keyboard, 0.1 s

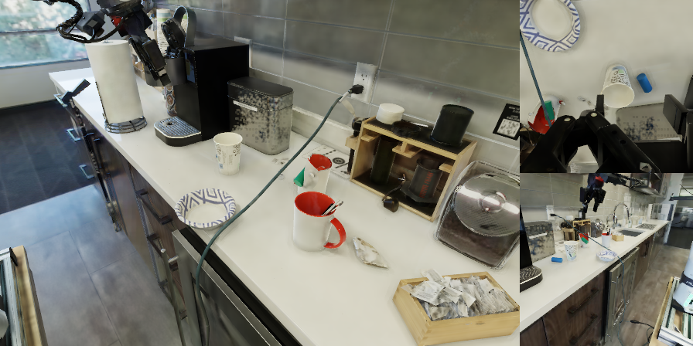R -235 197 733, 29 95 14, -55 5 83, 63. Camera 513, 1 53 85, 100 -2 0

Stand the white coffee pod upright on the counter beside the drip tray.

> a6 r3 w12 i1 q1 l1 x10
